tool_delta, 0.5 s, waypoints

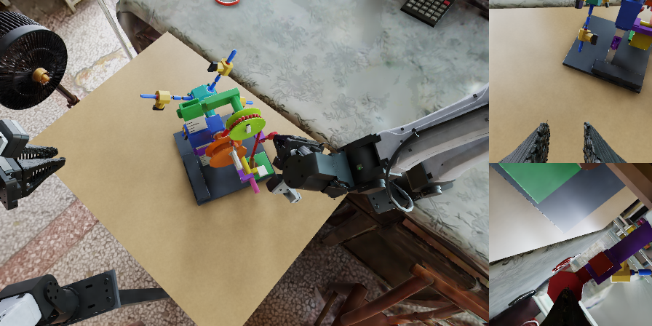R 61 616 300, -51 50 70, -78 -60 -14, 0. L -335 470 198, 57 61 56, 70 0 -71, 26. Camera 709, -2 93 37, 100 2 0

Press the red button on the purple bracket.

R514491488500505499500 L500500500500500500500
